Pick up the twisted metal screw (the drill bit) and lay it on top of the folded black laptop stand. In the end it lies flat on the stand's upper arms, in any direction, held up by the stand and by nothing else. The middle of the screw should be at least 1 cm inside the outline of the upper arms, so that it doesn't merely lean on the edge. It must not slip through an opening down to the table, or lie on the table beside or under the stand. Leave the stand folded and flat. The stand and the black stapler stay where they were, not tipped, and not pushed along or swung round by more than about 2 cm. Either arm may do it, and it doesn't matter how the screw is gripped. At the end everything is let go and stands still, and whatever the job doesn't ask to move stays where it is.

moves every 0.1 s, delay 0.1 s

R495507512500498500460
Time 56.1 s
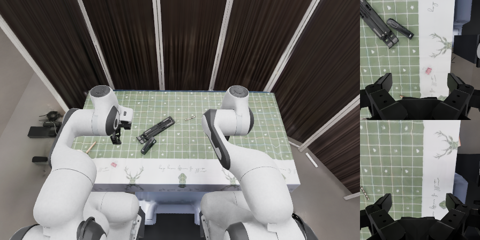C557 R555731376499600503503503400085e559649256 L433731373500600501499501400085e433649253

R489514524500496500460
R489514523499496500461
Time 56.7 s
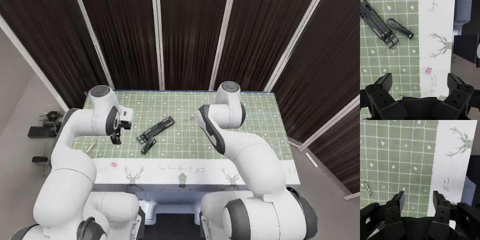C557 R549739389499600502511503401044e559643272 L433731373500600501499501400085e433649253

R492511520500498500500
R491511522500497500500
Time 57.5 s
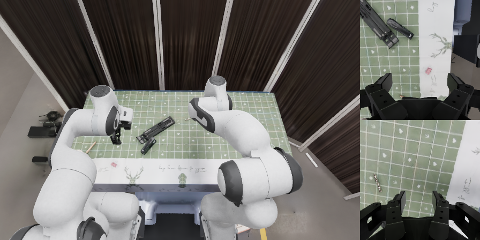C557 R540751408499600502519502402042e556641297 L433731373500600501499501400085e433649253

R494512519500498499500
R491513521500497499500
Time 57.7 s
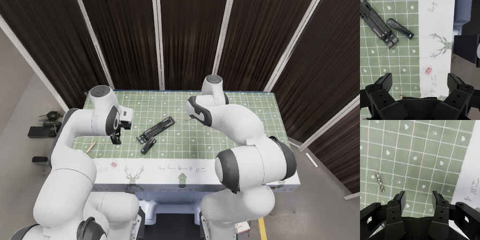C557 R539754412499600501520501402042e556641304 L433731373500600501499501400085e433649253

R487522529500496500500
R492517522
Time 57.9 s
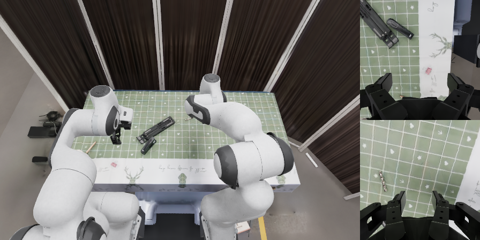C557 R537756415500600502522502403042e555642307 L433731373500600501499501400085e433649253

R494513519500498500500
R492513520500496499500
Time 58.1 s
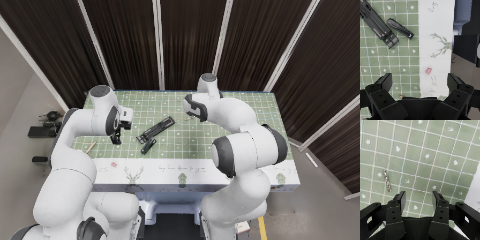C557 R535761421499600501525502403042e554644316 L433731373500600501499501400085e433649253

R488523528499496499500
R492519521
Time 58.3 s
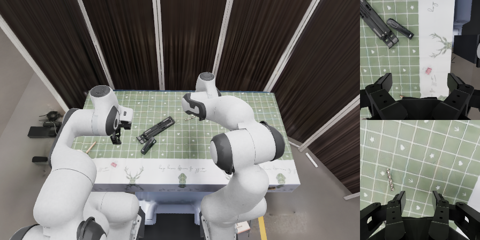C557 R532764425499600501528501404042e553646321 L433731373500600501499501400085e433649253

R494514519500498500500
R492515520500497500500
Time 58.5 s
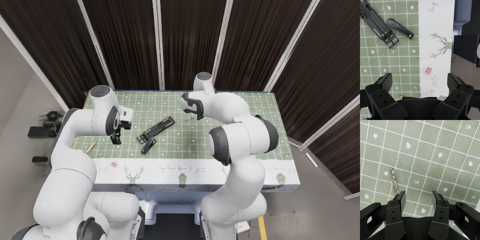C557 R531769430499600501529501404042e552649328 L433731373500600501499501400085e433649253

R488525526500496500500
R492521519
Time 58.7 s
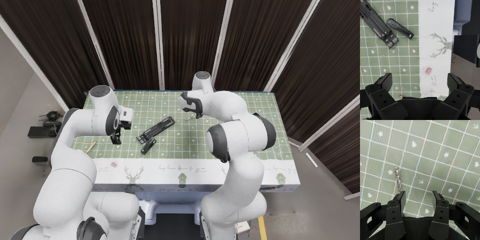C557 R529772434499600501531501405042e551651332 L433731373500600501499501400085e433649253

R494517517500497499500
R494518517500497499500
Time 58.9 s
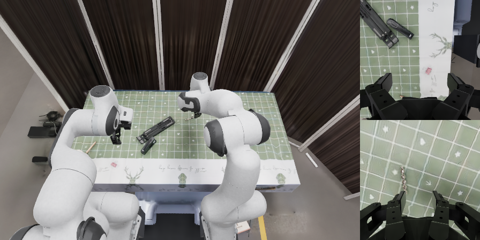C557 R527777438499600501533501406042e550655337 L433731373500600501499501400085e433649253

R491527522499497499500
R494523516
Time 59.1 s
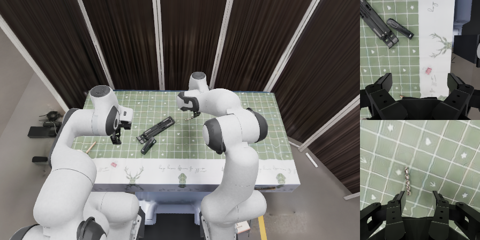C557 R526781441500600500535500407042e550658341 L433731373500600501499501400085e433649253

R497515510500498500500
R498512506500497500500
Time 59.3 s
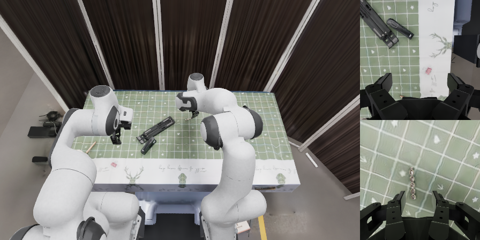C557 R524786444500600500537500407042e549662346 L433731373500600501499501400085e433649253

R498517506
R498516507
